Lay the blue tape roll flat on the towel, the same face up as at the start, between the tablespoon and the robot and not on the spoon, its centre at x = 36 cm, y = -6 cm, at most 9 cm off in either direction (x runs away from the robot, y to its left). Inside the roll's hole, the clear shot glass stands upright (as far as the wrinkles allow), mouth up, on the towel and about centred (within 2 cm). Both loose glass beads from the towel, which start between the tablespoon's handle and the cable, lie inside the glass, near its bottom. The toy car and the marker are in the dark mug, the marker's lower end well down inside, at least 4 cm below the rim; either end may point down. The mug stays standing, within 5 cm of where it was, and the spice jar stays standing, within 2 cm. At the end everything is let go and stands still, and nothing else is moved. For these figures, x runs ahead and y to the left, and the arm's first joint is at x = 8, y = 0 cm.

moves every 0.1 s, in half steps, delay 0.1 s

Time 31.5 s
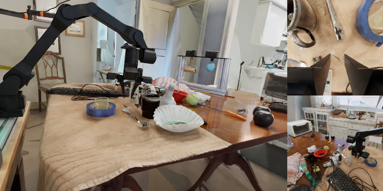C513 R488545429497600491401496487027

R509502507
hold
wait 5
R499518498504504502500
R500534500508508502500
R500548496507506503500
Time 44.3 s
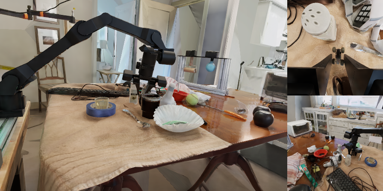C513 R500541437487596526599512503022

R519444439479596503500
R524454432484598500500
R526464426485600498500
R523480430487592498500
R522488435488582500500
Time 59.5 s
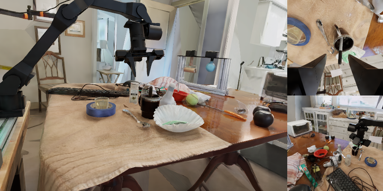C513 R498517414519592467596489525046

R481486500
R493496500
hold
hold
hold
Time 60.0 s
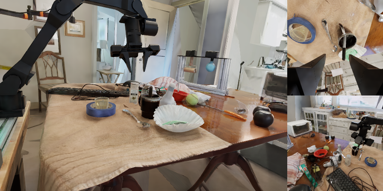C513 R494514414518592466596490525050

hold
hold
hold
hold
hold
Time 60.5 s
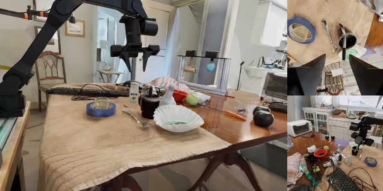C513 R494514414518592467596490525050

hold
hold
hold
hold
hold
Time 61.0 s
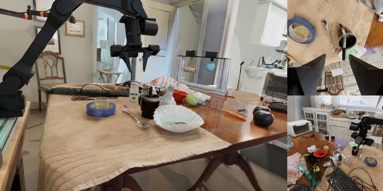C513 R494514414518592467596490525050

done
